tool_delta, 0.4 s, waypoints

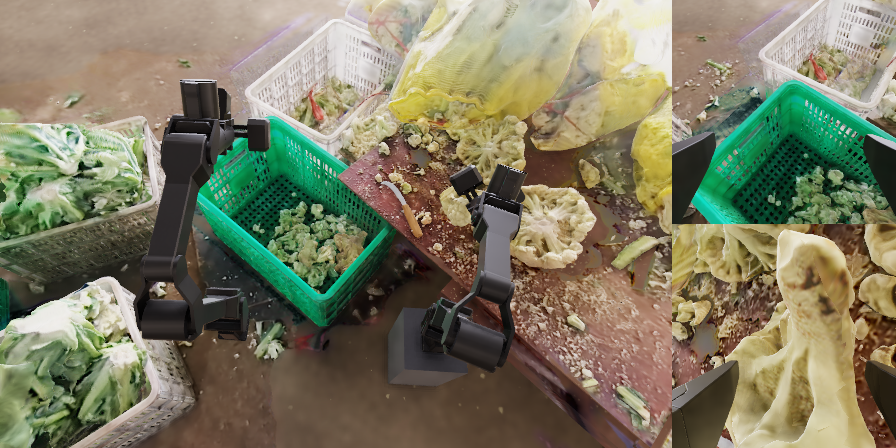R 335 821 484, 16 74 65, 53 49 -69, 67. L -220 651 562, 1 64 77, 100 3 -4, 86. Camera 931, 0 89 46, 100 0 0

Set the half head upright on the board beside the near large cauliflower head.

R489513519500500501461 L500500500500500500500
